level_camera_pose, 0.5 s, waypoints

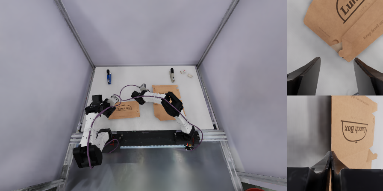R 91 905 495, 48 52 71, 70 -71 4, 2. L -277 848 334, 23 86 46, 73 16 -67, 54. Camera 951, 0 87 49, 100 0 0
R523726374548552571570429504002 L431712334523586546573516433054

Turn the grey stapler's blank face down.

R522678374516571569596472506000 L431712334523586546573516433055
